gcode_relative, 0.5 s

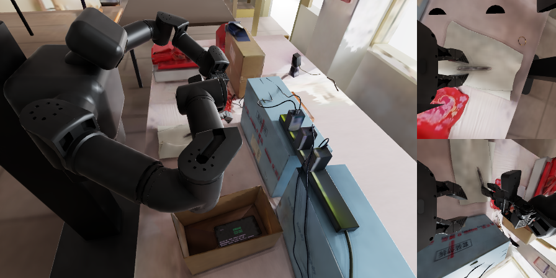R 408 56 189, 39 49 -78, 92 -15 37, 55. L 350 210 48, -24 -10 -97, -35 94 -1, 34. Camera 242 -593 788, 12 68 -72, 98 -17 0

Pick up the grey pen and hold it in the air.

T1 G91 G1 X0.0 Y0.0 Z0.0 A0.0 B0.0 C0.0 S53.9
T2 G91 G1 X-0.3 Y-0.3 Z-12.4 A-0.1 B0.0 C0.4 S32.0
